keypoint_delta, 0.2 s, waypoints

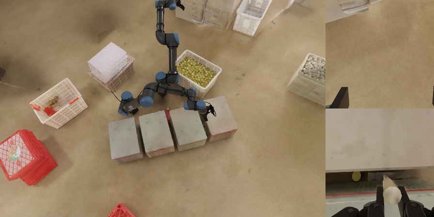R 300 1814 786, 25 97 -2, 22 -8 -97, 17. L 109 1555 2099, 36 87 34, 66 1 -75, 87. Camera 2165, -6 89 45, 100 7 0

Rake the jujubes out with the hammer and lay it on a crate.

R500519502503499485495502517 L500500500503500497497500503
